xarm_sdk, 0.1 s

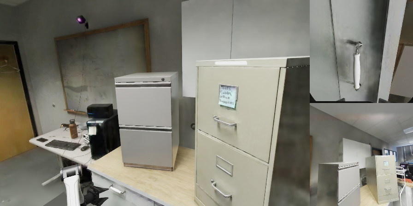R 361 251 -55, 97 -4 -23, 23 1 97, 58. Camera -272 -566 779, 82 53 -23, 53 -84 -5
arm.set_servo_cartesian([360.9, 251.2, -54.7, 103.1, 1.3, 87.9])
arm.set_gripper_position(664)

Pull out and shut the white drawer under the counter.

arm.set_servo_cartesian([361.4, 253.2, -54.7, 103.2, 1.3, 88.6])
arm.set_gripper_position(680)
